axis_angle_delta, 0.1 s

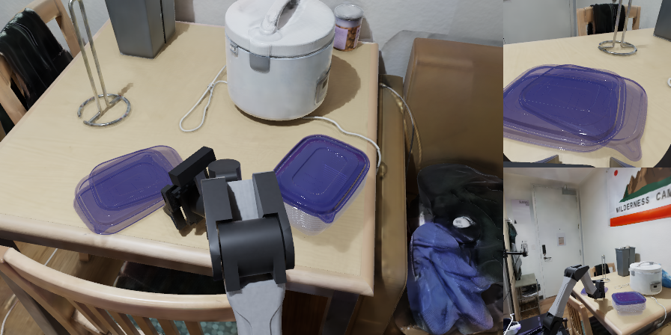R 459 283 11, 46 84 -29, 88 -48 1, 57. Camera -116 8 753, 68 14 -72, 20 -98 0

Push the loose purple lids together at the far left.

position: -0.1 1.0 -0.5; rotation: 0.25 -0.74 -0.63 0.2; gripper: 5.7
